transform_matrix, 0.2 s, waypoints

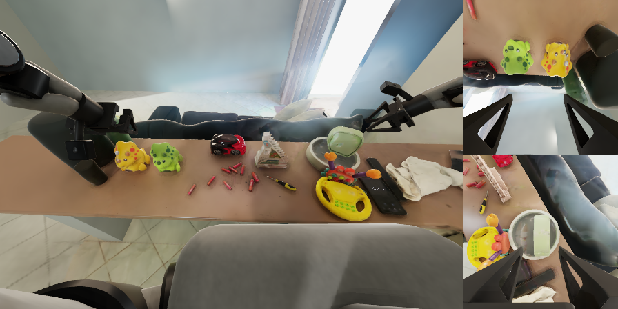R 500 -438 185, 29 49 -82, 86 -50 1, 63. L 408 387 228, 46 2 -89, -3 100 1, 90. Base. Camera 64 61 491, 69 -1 -73, 0 -100 0
right matrix: 0.409 0.864 0.293 0.500 0.710 -0.504 0.493 -0.438 0.573 0.006 -0.819 0.185; gripper: 0.063
left matrix: -0.890 -0.029 0.456 0.408 -0.023 1.000 0.018 0.387 -0.456 0.005 -0.890 0.228; gripper: 0.090
base: 0.000 0.000 0.000

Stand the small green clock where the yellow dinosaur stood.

right matrix: 0.409 0.865 0.291 0.502 0.711 -0.502 0.493 -0.437 0.572 0.005 -0.820 0.182; gripper: 0.064
left matrix: -0.888 -0.033 0.459 0.408 -0.028 0.999 0.018 0.387 -0.459 0.003 -0.888 0.227
base: 0.000 0.000 -0.001
